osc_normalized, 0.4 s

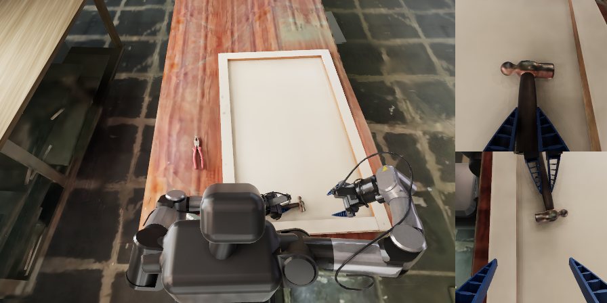R 228 -461 145, -1 48 -88, 100 3 0, 86. L 257 -295 27, 15 -84 -51, -98 -18 0, 19. Camera -110 -23 1200, 50 0 -87, -1 -100 -1

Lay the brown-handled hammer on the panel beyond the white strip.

[0.000, 0.000, 0.000, 0.000, 0.000, 0.000, -0.69, 0.001, 0.000, -0.001, 0.002, 0.008, 0.002, 0.11]
